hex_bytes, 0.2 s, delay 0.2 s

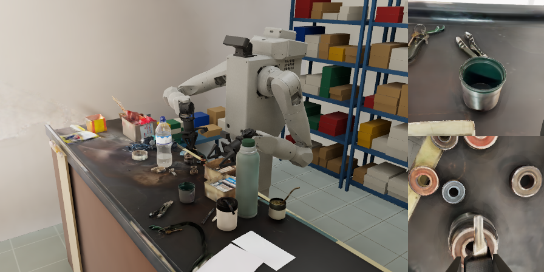R -68 745 1873, 11 98 -13, -44 -7 -90, 21. L 51 683 1545, -78 35 -52, -57 -2 82, 89. Camera 844, 0 34 94, 100 0 0

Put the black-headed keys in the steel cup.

87C9417D98407DA7F2FFF800800800800800800027
